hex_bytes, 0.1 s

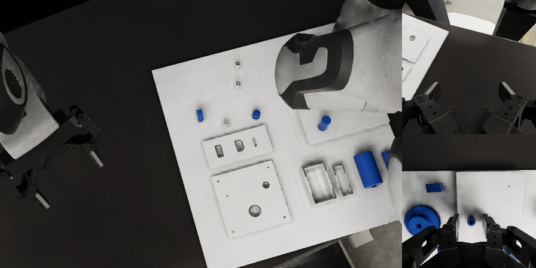R 240 975 401, 2 100 1, 27 0 -96, 36. L -184 828 193, 30 88 -37, -77 0 -64, 85. Camera 1017, 0 95 30, 100 0 0

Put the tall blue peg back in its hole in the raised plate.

8028007F180080080091B800800800800800800000
